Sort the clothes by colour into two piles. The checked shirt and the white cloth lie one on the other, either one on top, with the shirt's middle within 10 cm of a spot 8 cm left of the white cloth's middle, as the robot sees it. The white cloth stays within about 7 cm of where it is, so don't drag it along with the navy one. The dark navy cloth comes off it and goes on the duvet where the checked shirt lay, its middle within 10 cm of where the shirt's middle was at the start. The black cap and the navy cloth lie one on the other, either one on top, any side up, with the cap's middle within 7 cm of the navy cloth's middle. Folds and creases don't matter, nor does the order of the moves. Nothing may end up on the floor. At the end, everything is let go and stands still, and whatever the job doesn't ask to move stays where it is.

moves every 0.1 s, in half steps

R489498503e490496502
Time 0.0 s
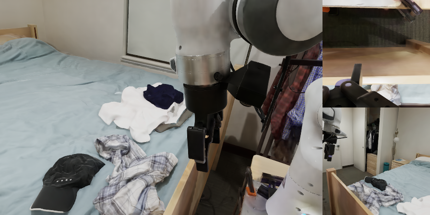C527 R534575341523597498458508410089e632472346

R463496515497502501500e465488507
R422492534494504503500e424476517
R374492565491508504500e376468530
R334500603489512503500e329466547
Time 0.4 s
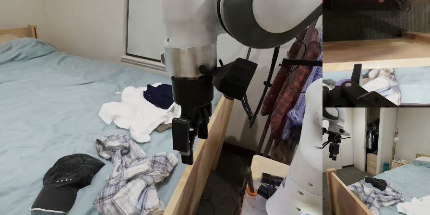C527 R525574346519598495454504411089e625470348

R307518641487514502500e292472563
R300542678488516501500e269488581
R352542637492510498500e319498566
R364558650495510497500e324514575
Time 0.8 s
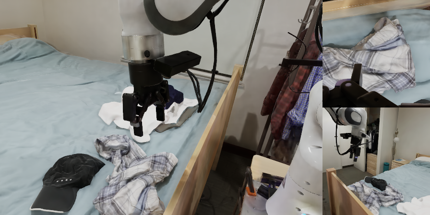C527 R501578368515598488446498416089e601468356

R375568663501510498500e338530578
R384572681504512500500e349540579
R403572670505510498500e367544575
R431558629504506497500e399540560
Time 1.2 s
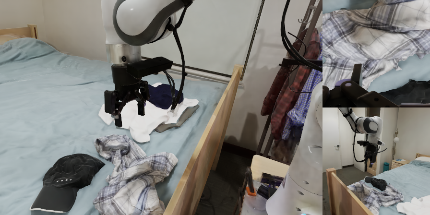C527 R487588392514598488439499421089e582472366

R454534575e438528538
R469512534
R480494512504494502500
R487488507504494502500
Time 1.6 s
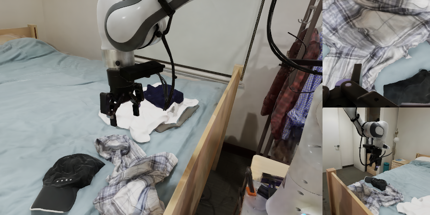C527 R483592399514598488438499422089e575475370

R493488505504494502500
R495492506
R496494503
R499496502
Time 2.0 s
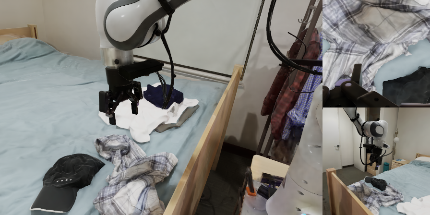C527 R482592399514598489439500420089e575475370

hold
hold
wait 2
R504528497499500497493
R507558495497500496493
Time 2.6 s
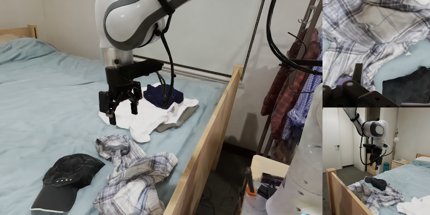C527 R482592399514598490440500420084e574475370

R509584491496500495495
R510604489496500495493
R508614488496500495492
R506610488496502495494
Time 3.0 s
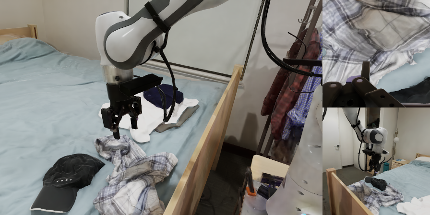C527 R484605398517598488440500420073e570478372

R506608488496502495500
R506608485
R506604485496502495500
R508606484
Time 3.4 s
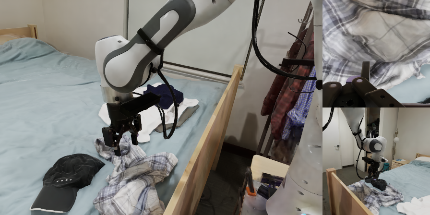C527 R485619397519597487440501420073e563482375

R510606485
R509598487
R511592488
R514586487
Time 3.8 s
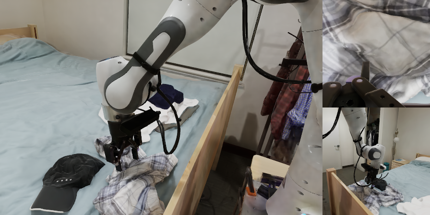C527 R486633395520597486441501420073e556488378

R514578487
R514570487
R512550490498502499460
R511538492498502499460
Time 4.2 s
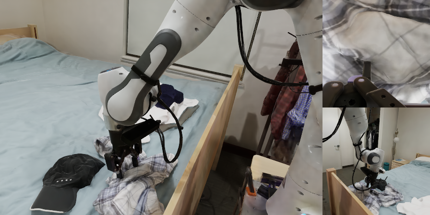C527 R486639394519597486441500420066e553491379

R511532492498502499460
R518532491497502496460
R521534490498502495460
R526536489497502494460
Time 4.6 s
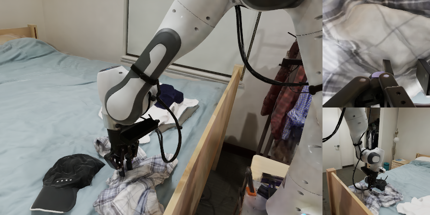C527 R485638395517598487441500420027e553491379

R528536490497502494468
R529538488497502494477
R528536485497502494487
R526536484497502494488
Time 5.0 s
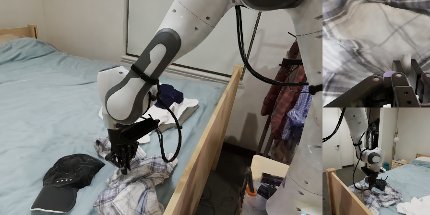C527 R485638395517598487440500420012e554490379

R526536484497502494488
R526536484497502494488
R526536484497502494490
R526536484497502494490
R526536484497502494490
R526536484497502494490
R527520487497502494490
R527506487497502494490
R526482489497502494490
R526458493497502494490
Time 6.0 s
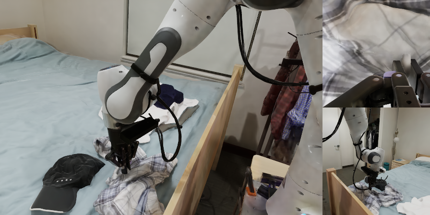C527 R485637395517598487440500420012e554490378

R525422495497502494490
R523392499497502494490
R521366504
R519350507
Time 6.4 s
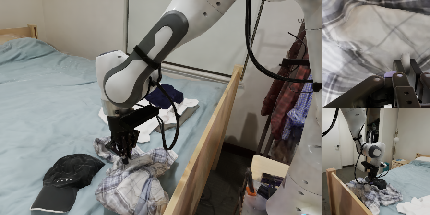C527 R485624396519597487441501419010e560485376

R518386505
R519428503
R519470498
R520494497
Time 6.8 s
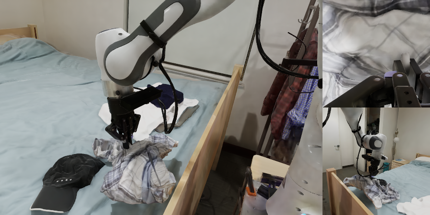C527 R486613397519597487441501419010e566480374

R518502496
R516500495
R511498497
R508496497
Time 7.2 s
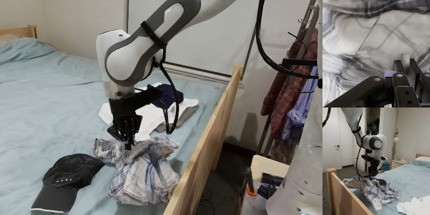C527 R487613396520597487440501420010e566480374

R504496497
R502496496
R502496496
R502496496
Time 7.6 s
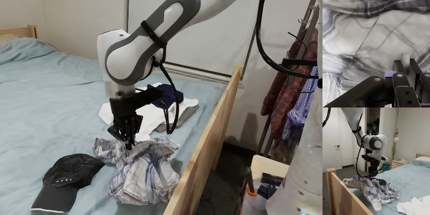C527 R488613396520597485440501420010e566480374

R502496496
R501496498
R499496497
hold
hold
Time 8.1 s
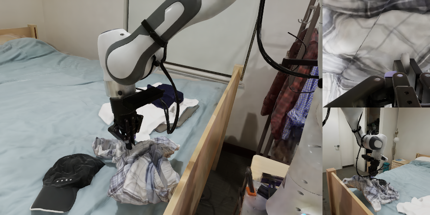C527 R488613396520597485440500420010e567479374

R501460507
R501420516
R500384527
R495362536
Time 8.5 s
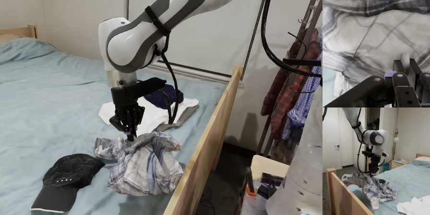C527 R489603398521597485440500420010e571477373

R494360546503496504490
R493366553503492506490
R493378566505486507490
R491386579507482508490
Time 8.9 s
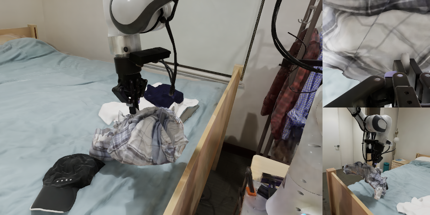C527 R489582404518597486443498418010e580473370

R491396596510480507490
R489406612512478506490
R489426616512480506490
R487442617512480504490
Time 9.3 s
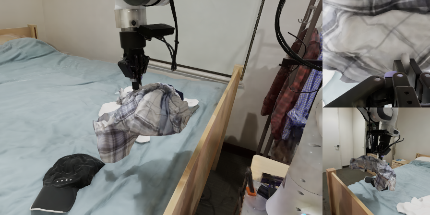C527 R489569415514598489451497413010e583472370

R487458608512484504490
R484470609512484502490
R481478614512484502490
R480486612511484501490
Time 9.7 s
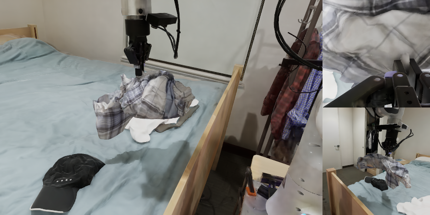C527 R490561429510599493459498409010e584472372

R478494617511484501490
R477500623511484501490
R476504620511484501490
R473506626512484502490
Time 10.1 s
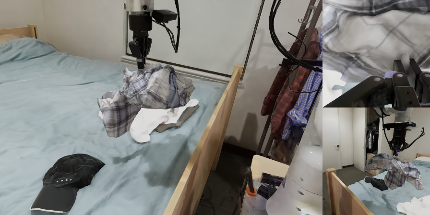C527 R490560440508600495465498406010e582473375

R471510629514484503490
R470510627514484503490
R469514630513484505490
R468516632515484506490
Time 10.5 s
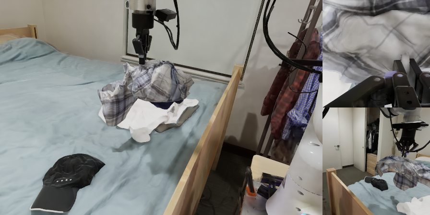C527 R490560455505600498473499404010e578476381

R469516628515484506490
R469522628515484506490
R471526629513484505490
R471528625513484505490
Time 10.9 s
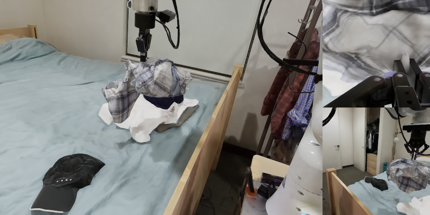C527 R490561469502600501481502402010e575479386

R471536625513484505490
R472544623512484506490
R473546617512484506490
R475556613512484508490
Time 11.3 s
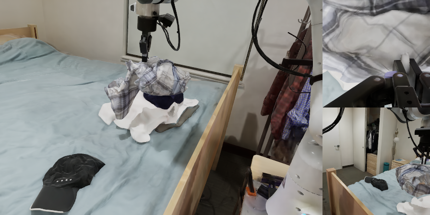C527 R490566483499600505488505401010e572483392

R477564610512484508490
R478564603512486508490
R482574596510486507490
R483580590510486507490
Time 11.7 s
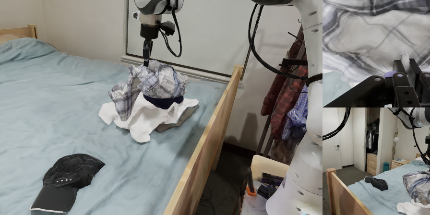C527 R491574494496600507495507400010e570488398

R482582583510486507490
R484588575510490507490
R485594569508494506490
R487594561507496504490
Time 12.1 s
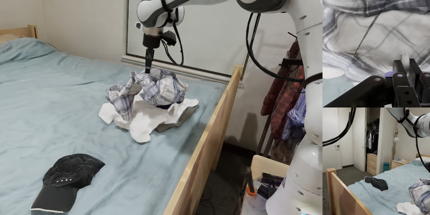C527 R493585502493599509499509400010e569492403

R488592553505498503490
R488584545
R486574540
R485562537505498503490
